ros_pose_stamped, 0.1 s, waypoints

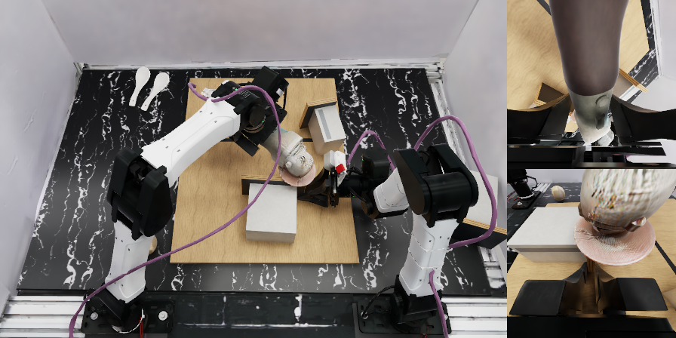R 300 -97 32, 7 99 -12, 100 -7 0, 13. L 398 1 152, 52 -3 -85, 66 -62 42, 75. Camera -185 28 953, 51 0 -86, 0 -100 0
right_pose: {position: {x: 0.2998, y: -0.0968, z: 0.0316}, orientation: {x: -0.549, y: -0.511, z: -0.484, w: 0.452}}
right_gripper: {position: 0.0130}
left_pose: {position: {x: 0.3976, y: 0.0011, z: 0.1523}, orientation: {x: 0.869, y: 0.416, z: 0.236, w: 0.131}}
left_gripper: {position: 0.0746}

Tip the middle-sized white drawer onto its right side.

right_pose: {position: {x: 0.2994, y: -0.0970, z: 0.0314}, orientation: {x: -0.552, y: -0.509, z: -0.481, w: 0.453}}
right_gripper: {position: 0.0000}
left_pose: {position: {x: 0.3925, y: 0.0211, z: 0.1423}, orientation: {x: 0.870, y: 0.414, z: 0.239, w: 0.120}}
left_gripper: {position: 0.0333}
